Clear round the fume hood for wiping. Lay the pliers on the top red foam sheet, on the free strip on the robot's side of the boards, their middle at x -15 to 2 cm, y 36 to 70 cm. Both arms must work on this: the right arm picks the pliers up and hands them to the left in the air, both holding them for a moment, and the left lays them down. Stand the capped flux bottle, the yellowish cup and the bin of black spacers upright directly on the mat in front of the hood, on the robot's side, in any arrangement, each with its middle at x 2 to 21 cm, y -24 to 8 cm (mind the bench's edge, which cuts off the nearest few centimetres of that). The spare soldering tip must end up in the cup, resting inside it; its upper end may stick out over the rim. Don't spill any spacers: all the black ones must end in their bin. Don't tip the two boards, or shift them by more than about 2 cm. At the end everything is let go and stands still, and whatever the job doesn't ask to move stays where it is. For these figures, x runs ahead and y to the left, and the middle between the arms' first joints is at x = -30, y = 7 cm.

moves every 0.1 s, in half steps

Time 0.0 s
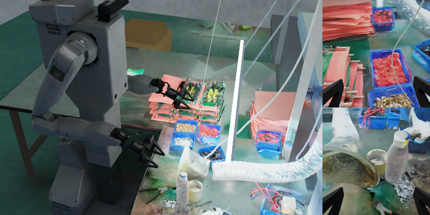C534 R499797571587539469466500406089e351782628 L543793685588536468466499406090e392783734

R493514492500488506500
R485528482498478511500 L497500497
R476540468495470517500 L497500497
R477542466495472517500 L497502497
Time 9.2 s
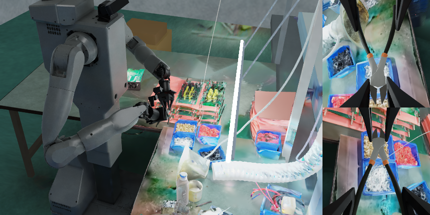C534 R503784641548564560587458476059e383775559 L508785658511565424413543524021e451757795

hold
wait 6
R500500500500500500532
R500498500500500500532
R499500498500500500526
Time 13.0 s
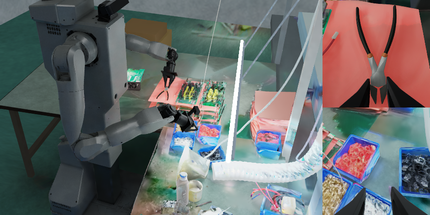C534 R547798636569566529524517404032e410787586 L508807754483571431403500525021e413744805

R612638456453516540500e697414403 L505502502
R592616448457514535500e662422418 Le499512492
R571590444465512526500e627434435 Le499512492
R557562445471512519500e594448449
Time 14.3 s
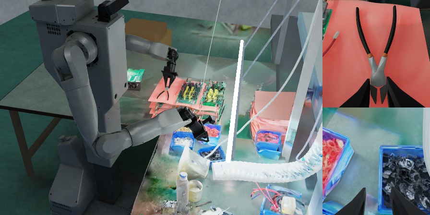C534 R560813630558581510517500401032e433776575 L509807754483571432403501526021e413745804

hold
hold
hold
R506518500 L500498500501500502525
R514538497499502498500 L500498500501500502525
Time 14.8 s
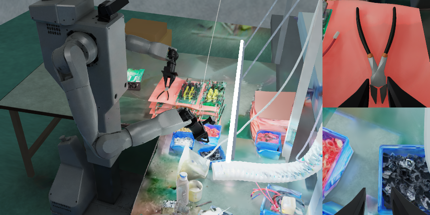C534 R561815630558581510517500401032e434776574 L509807754482571432403501526032e413745804

R514544497 L500500500500500500522
R514534497e524478479 L500500500500500500505
R511528500e528474471
R517518494
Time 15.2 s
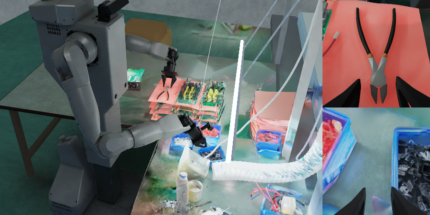C534 R560826633556582512518502402032e436774573 L509807754482571432403501526045e413745804

R526506478 L501488504e497504497
R515518488 L501476508e495500498
R506512500502500499468e516484486 L506458511
R503506501500500500468e519480481 L502450512
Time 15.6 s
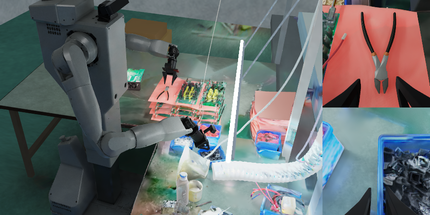C534 R562829631558581510516500401012e438772571 L510800756483571432403501525045e413745804

R503498497500500500482 L502452512
R507492491500500500493 L498460513
R506494494500500500494 L499470509
R505494496499500498494e514484484 L498478505
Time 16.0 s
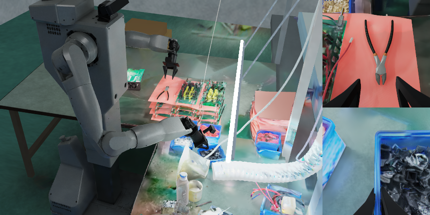C534 R562829631558581510516501401007e439770569 L511793759484571431403502525045e412743805

R504482501500496500494e518476474 L499490503
R508466499500490500494 L497498499
R505468502499474498494
R503472508499462496494
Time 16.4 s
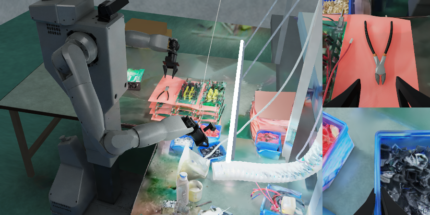C534 R562826633555581519530502405007e443765564 L511792759483571431403501525045e412743806

R503478497497456497494
R505480492497454497494e542422440
R508476487499454496494e544418444
R510470488500452494494e542420451
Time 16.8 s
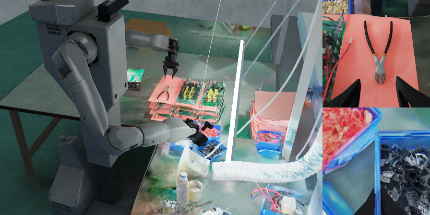C534 R558825635544582537560503420007e449753554 L511792759483571432403501525045e412743806

R507470485500452494494
R505474485500454494494
R499478492501454496494
R495480493501452496494
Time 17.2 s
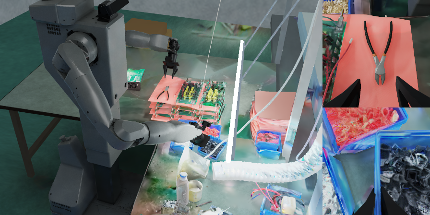C534 R555823634530581551584503446006e455742548 L511792759483571432403501525045e412743806

R496480495501454496494e518478498
R501480496501458496494e515490505
R500490500503470497494
R492500503503476501494
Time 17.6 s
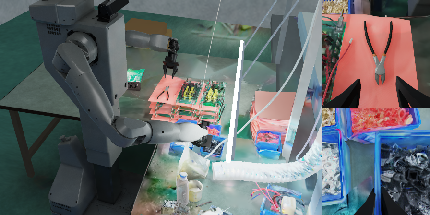C534 R555821630517581557595502469006e458738548 L511792759483571432403501525045e412743806

R497498510502488499494
R504492511e500508506
R507490508e497508503
R496500508
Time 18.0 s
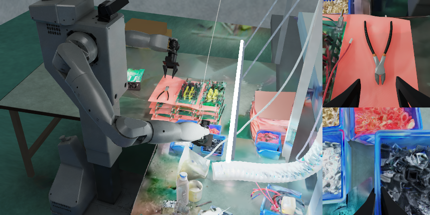C534 R556819630516580557596501472006e458739549 L511792759483571432403501525045e412743806

R492504507
R494502506
R499498504
R503496501
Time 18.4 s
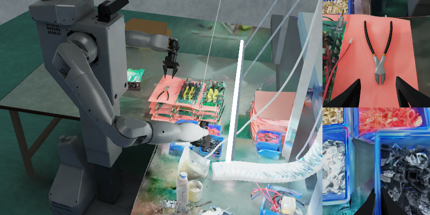C534 R554821631515581557596502473006e458739549 L511792759483571432403501525045e412743806

R503496501
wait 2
R493486509499494503494
R481474518496490506494
R474464522496488506494
R474462522495490504494e494500494
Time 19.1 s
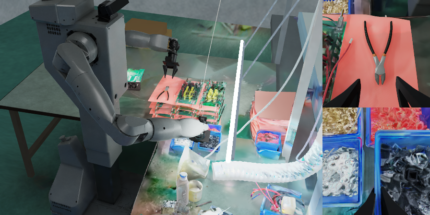C534 R551815636509581557598504479006e459736548 L511792759483571432403501525045e412743806

R470466517497492503494e487506492
R464474517497496503494
R453482513
R456478507
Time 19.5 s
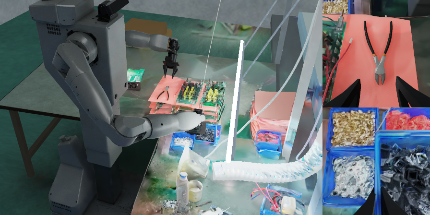C534 R544808640505583556598505483006e457736546 L511792759483571432403501525045e412743806

R443468512
R433458516500504500494
R403466520501510497494e427522463
R382482519501516497494e405538462
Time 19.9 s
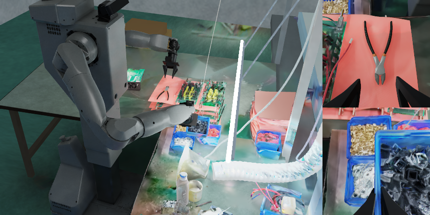C534 R533796644513582556597500477006e448736539 L511792759483571432403501525045e412743806

R367506503500516500494
R363526486499512504494
R389522445499508503494
R407516412
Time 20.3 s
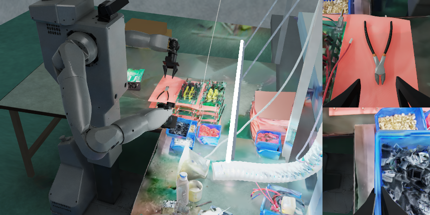C534 R508800641514581556596503471006e429739531 L511792759483571432403501525045e412743806

R428516383497500497494
R429528373495496498494e387446441
R436550387496494499494e405460460
R445564407496494501494e425476474
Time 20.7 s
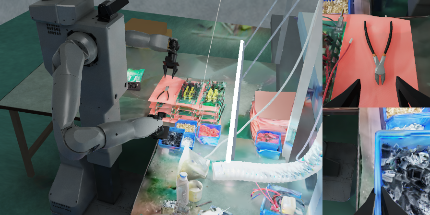C534 R499804621516582556597498474006e413732522 L511792759483571432403501525045e412743806

R466582440499494503494
R482596468499494503494
R489590493
R490584502
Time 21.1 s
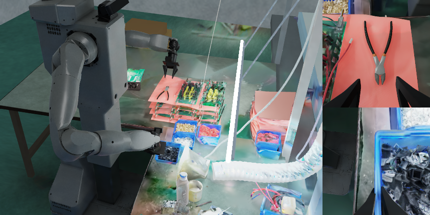C534 R495821613514582555597500477006e408733522 L511792759483571432403501525045e412743806

R497560503
R495544504
R500520500500498500520e497518510
R501508502500498500520e494512506
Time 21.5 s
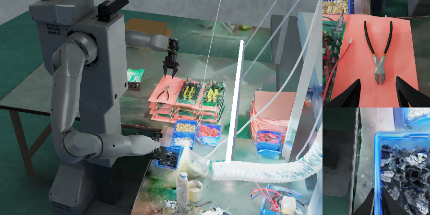C534 R496827614514582556597499477016e409737524 L511792759483571432403501525045e412743806

R494508502498500501516
R484514502
R489510500
R491508499
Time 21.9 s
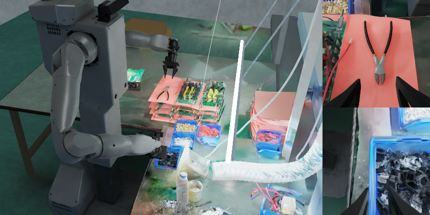C534 R496826614515582556597498477024e409737524 L511792759483571432403501525045e412743806

R493508498
R496506499
R496504499
hold
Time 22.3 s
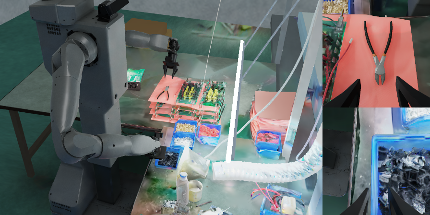C534 R496827614514582555597499477024e408737524 L511792759483571432403501525045e412743806

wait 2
R498482494
R497462486
R494444477504502499510
R490440461504506499510
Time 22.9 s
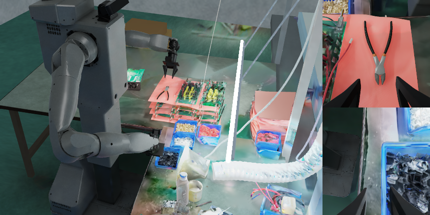C534 R493821614513581557597500478031e405734522 L511792759483571432403501525045e412743806

R489440440505510496533
R482448432509514495529
R486456407514522491539
R492474424510518492524
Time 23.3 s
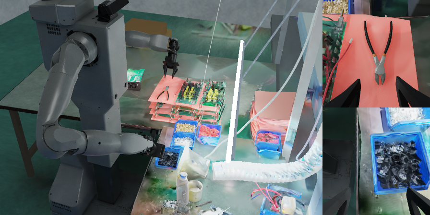C534 R492810600524576560594496467077e394725517 L511792759483571432403501525045e412743806

R487478411510520492513
R491486439509514495500
R503486414514522493500e447472496
R520482378521530486500e444470497
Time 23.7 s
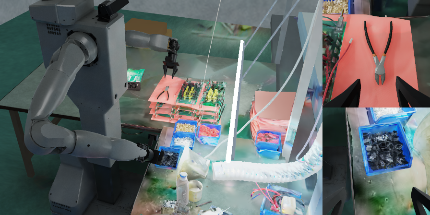C534 R494805587536568564589494456083e385719516 L511792759483571432403501525045e412743806

R530492349526538482500
R526512337523538487500
R540516356525534487500
R555512370526532484500
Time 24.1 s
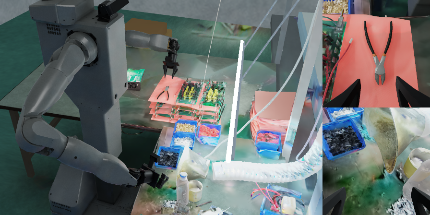C534 R501806555559551562574496433083e379716516 L511792759483571432403501525045e412743806

R557512392522528486500
R548514410519524487500
R533510439514516491500
R524508460509510495500
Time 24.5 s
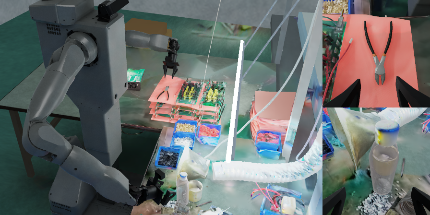C534 R509809539571540558563500422083e383722517 L511792759483571432403501525045e412743806

R514502480505504496500
R509496495e499512504
R503496501
hold
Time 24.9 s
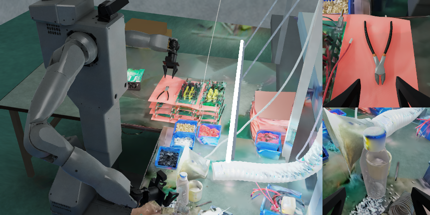C534 R512807537573536557562500421083e384724518 L511792759483571432403501525045e412743806

R494506502
hold
R504496499
R502498499
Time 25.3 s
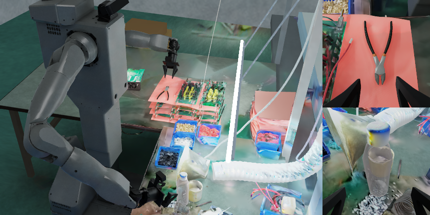C534 R511808537573537558562500421083e384724518 L511792759483571432403501525045e412743806

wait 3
R518510515
R534522528
R554528549
R564530560
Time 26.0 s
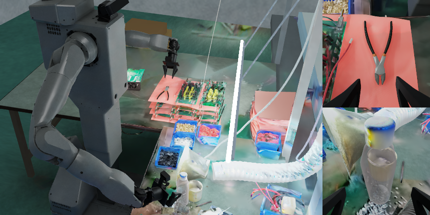C534 R516813543573537558562501421083e388729520 L511792759483571432403501525045e412743806

R559518553
R552508543
R538502529
R530502517
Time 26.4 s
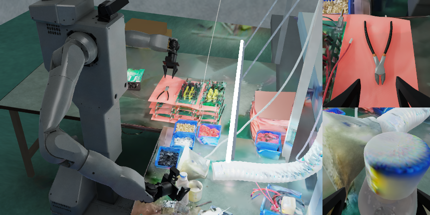C534 R526815553572536559563502422083e395736522 L511792759483571432403501525045e412743806

R515500505498502501460
R506500500498502501460
R501500497498500501460
R499498498498500501476
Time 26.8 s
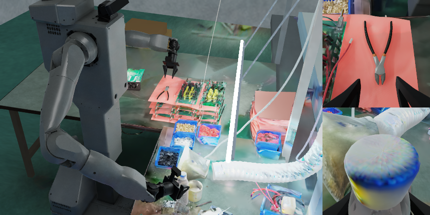C534 R527815552573537558562501421052e396736523 L511792759483571432403501525045e412743806

R500498500500500500478
R499498498500500500478
R497482499500500500478
R496464495
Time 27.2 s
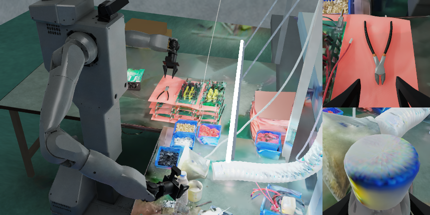C534 R527815553572537558562501422052e396736522 L511792759483571432403501525045e412743806

R493456492
R496458484
R500472489e486494497
R501488496e492504501
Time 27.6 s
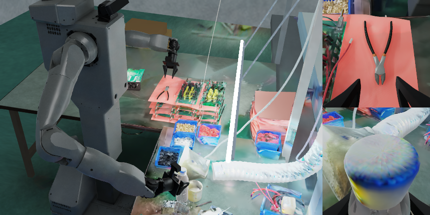C534 R528806550573537557561500421052e393732520 L511792759483571432403501525045e412743806

hold
R490510508
R491508505
R497502503
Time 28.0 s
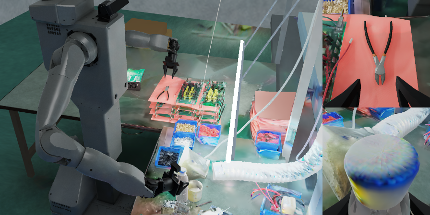C534 R526808551573537557561501421052e393732521 L511792759483571432403501525045e412743806

hold
hold
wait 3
R496484499
R491468499
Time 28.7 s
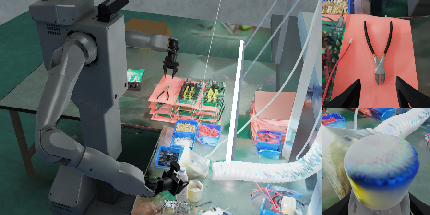C534 R526806552572537558562501422052e391731520 L511792759483571432403501525045e412743806

R469456496500504500490
R451452488498510501490
R431456510498520501490
R417470534499526503490
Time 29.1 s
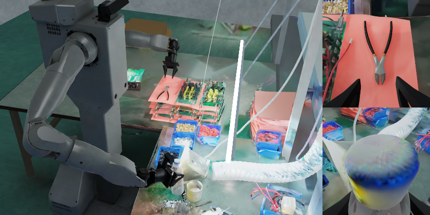C534 R519795552579536549553498415052e382722517 L511792759483571432403501525045e412743806

R423490568501528504490
R439506579501530504490
R470522600503534503490
R491536622503534501490
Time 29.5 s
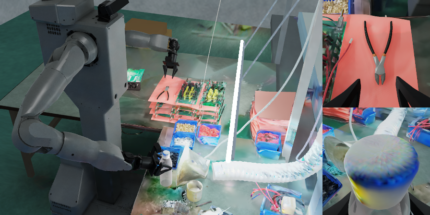C534 R509796566589538527529498404052e375719518 L511792759483571432403501525045e412743806

R503552616504528501490
R506558606506520500490e521606541
R505564568503514501490e513590542
R502572546503512501490e510578539
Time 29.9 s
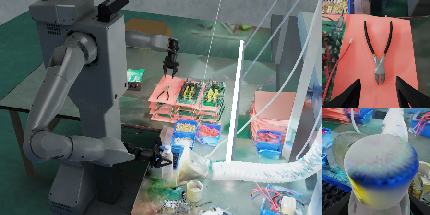C534 R511806584592537516517500401052e379735524 L511792759483571432403501525045e412743806

R496566525503506503490
R497544510
R499520498500502500529
R502504495497502499529
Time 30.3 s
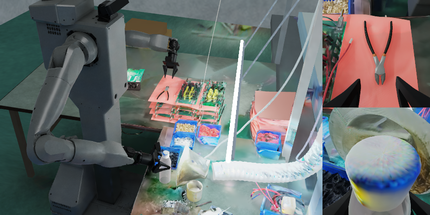C534 R509815586591539514515501401066e379741527 L511792759483571432403501525045e412743806

R503498497499500498523
hold
hold
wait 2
R477496495
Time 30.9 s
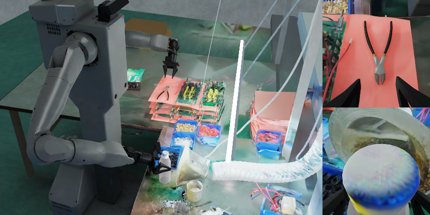C534 R509814586592538514515501401079e379740527 L511792759483571432403501525045e412743806

R454490491
R427484482499500503500
R411486472496500508500
R426488454497498516486
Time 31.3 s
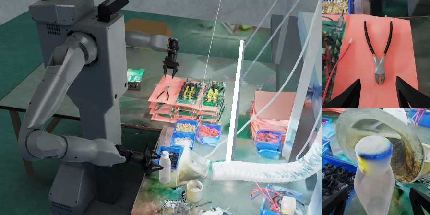C534 R498810582591539515515501401076e373731523 L511792759483571432403501525045e412743806

R451484435497498520486
R497486416494498525475
R536484400491498527484
R583484400491498527482
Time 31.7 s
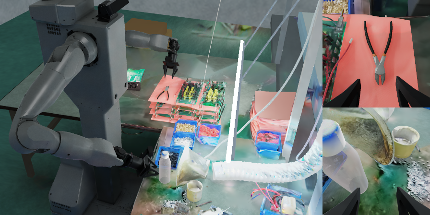C534 R497810566581557515517501402045e371720519 L511792759483571432403501525045e412743806

R608494404493500528492
R626502425494500525495
R588500466498500511500e550556514
R586504480500500511500e554562519
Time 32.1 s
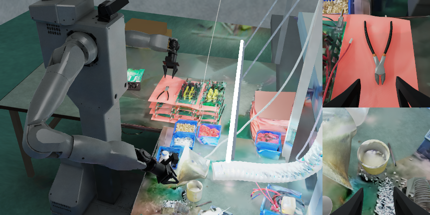C534 R519806552573567512517499401038e383727519 L511792759483571432403501525045e412743806

R544522497503498514500
R553534483498500518500
R583514489498498513500
R585504488497500510500
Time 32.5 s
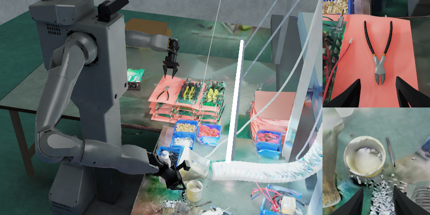C534 R529814548563577511517500402038e393736522 L511792759483571432403501525045e412743806

R573490497499500503500
R534498505
R509502495
R492508496
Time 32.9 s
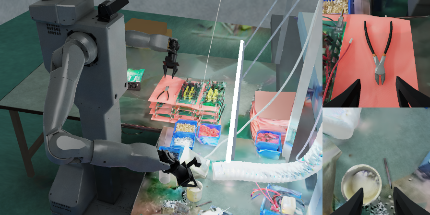C534 R538810549564576512518501402038e400739524 L511792759483571432403501525045e412743806

R493508498
R494508500
R493508498
R496506499
R497502499
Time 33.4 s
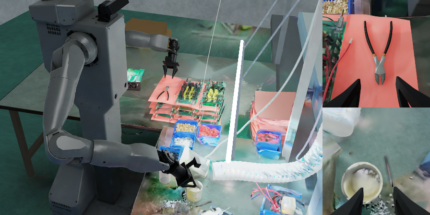C534 R537811549563576513518501402038e400739524 L511792759483571432403501525045e412743806

hold
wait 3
R510518498
R521534499
R525542499
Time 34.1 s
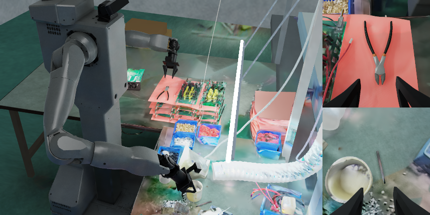C534 R537817545562578509517499401038e401740525 L511792759483571432403501525045e412743806

R530538517
R525530516
R520524510
R517518507
